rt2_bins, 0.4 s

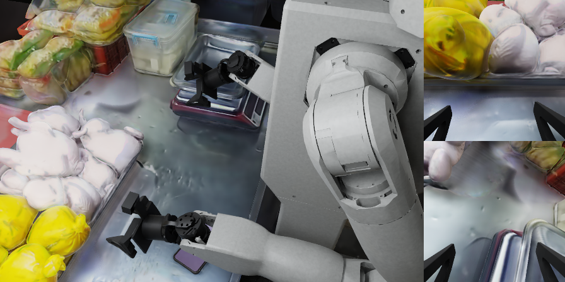R 445 -227 182, 80 4 -60, 34 -86 39, 88. L 443 247 111, 94 0 -35, 1 -100 3, 89. Camera 60 661 911, 23 -67 -70, -95 -33 0

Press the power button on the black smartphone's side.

0 128 128 128 128 128 128 5 110 120 133 136 135 89 2
